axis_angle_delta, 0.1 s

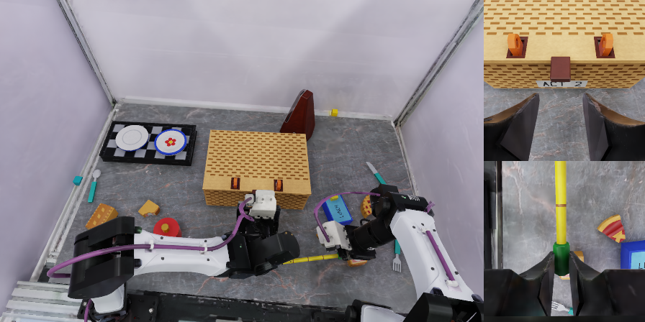R 166 -272 107, -11 47 -88, 98 18 -3, 18. L 253 -35 154, 96 3 -27, 4 -100 1, 51. Camera -83 -12 884, 55 3 -83, 8 -100 2

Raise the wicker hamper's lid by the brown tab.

right position: -1.9 2.7 -1.8; rotation: 0.83 -0.53 0.18 3.4; gripper: 0.0
left position: 0.0 0.0 0.0; gripper: 5.0
